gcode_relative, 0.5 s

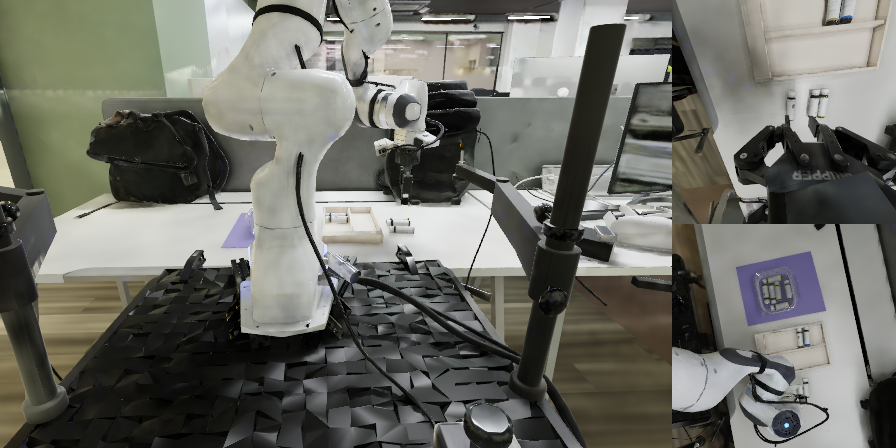R 470 -326 113, 1 2 -100, 99 -13 1, 39. Camera -641 -68 443, 94 -4 -35, -4 -100 0

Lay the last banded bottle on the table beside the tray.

G91 G1 X0.1 Y0.0 Z-0.4 A-0.1 B-0.2 C0.0 S38.5
